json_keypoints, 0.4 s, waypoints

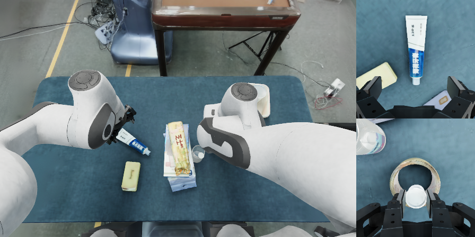R 421 -228 117, -1 0 -100, 99 -14 -1, 27. L 413 153 199, -1 0 -100, 81 -59 -1, 85. Camera 164 -47 875, 40 -1 -92, -3 -100 0
{"right": {"points": [421.6, -227.5, 237.3, 397.5, -224.3, 117.5, 443.9, -230.7, 117.1]}, "left": {"points": [414.7, 153.2, 318.6, 455.9, 122.5, 198.2, 371.0, 183.9, 199.1]}}

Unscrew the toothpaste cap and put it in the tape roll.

{"right": {"points": [419.9, -227.5, 214.1, 410.0, -225.1, 94.1, 429.9, -227.7, 94.1]}, "left": {"points": [413.6, 152.9, 318.0, 455.5, 122.5, 197.8, 370.4, 183.8, 198.3]}}
